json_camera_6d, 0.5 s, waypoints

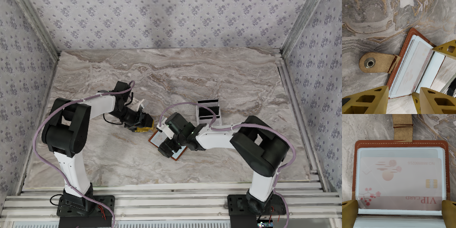R -5 108 1037, -41 15 90, 60 -70 39, 84. L -90 57 1033, 69 46 56, 71 -28 -65, 29. Camera 970, -1 -50 -87
{"right": {"position": [-0.005, 0.108, 1.037], "rotation": [-0.683, -0.702, -0.201, 0.602, -0.697, 0.391], "gripper": 0.084}, "left": {"position": [-0.090, 0.057, 1.033], "rotation": [0.139, -0.841, 0.522, 0.709, -0.284, -0.646], "gripper": 0.029}}

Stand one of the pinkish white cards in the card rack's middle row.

{"right": {"position": [-0.006, 0.103, 1.029], "rotation": [-0.664, -0.707, -0.243, 0.602, -0.698, 0.387], "gripper": 0.081}, "left": {"position": [-0.083, 0.052, 1.034], "rotation": [0.153, -0.849, 0.506, 0.702, -0.267, -0.660], "gripper": 0.028}}
